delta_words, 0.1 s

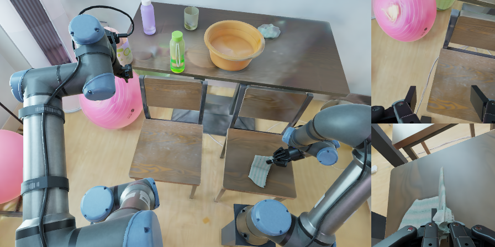R 464 1100 452, -75 65 -6, 25 38 89, 10. L -237 631 571, -4 94 34, 99 0 11, 67. Camera 1180, 2 85 52, 100 -3 0

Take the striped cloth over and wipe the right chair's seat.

R right 9 down 19 away 35 tipnear 1 close 10 L right 0 open 1
